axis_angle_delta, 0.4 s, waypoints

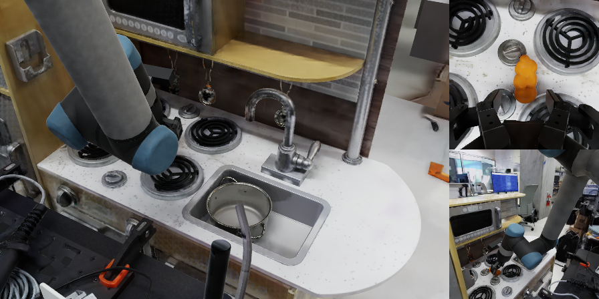R 656 99 54, 40 9 -91, 21 -98 0, 60. Camera 21 -460 701, 66 40 -63, 52 -85 0

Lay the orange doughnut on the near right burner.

position: 2.7 0.2 -3.0; rotation: 0.08 -0.93 -0.37 1.4
